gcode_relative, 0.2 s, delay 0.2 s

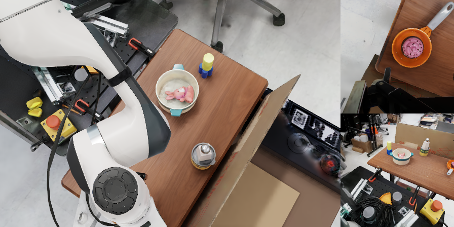R 637 -253 136, 2 0 -100, -50 87 -1, 88. Camera 733 -250 1041, -19 24 -95, 78 62 0

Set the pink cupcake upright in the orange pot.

G91 G1 X0.2 Y0.2 Z-0.7
